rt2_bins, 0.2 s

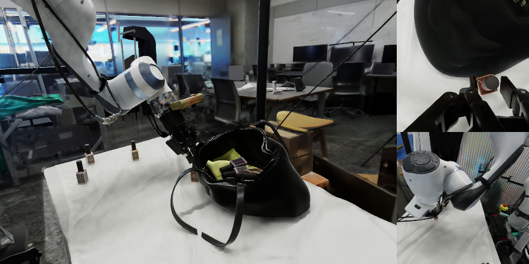R 673 120 82, 24 -44 -86, -88 -47 -1, 34. Camera 317 -473 397, 51 80 -32, 83 -55 -4

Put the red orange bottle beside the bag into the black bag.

0 128 128 126 128 128 129 153
